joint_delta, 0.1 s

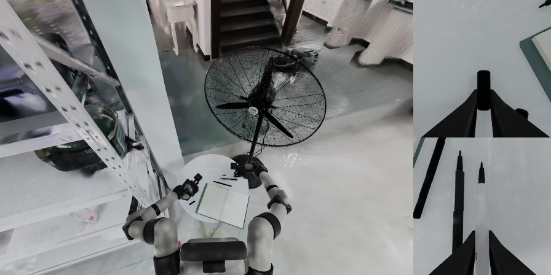R joints -38 32 -39 -57 1 -3 -65, 533 -179 17, 5 58 -82, 100 -9 0, 15. L joints -25 45 -52 -107 33 40 6, 469 107 15, 53 -28 -80, -68 -70 -21, 15. Camera -73 2 1182, 64 1 -77, -3 -100 -3

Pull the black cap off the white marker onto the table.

R500499501501499500500515 L500498500501500501500515
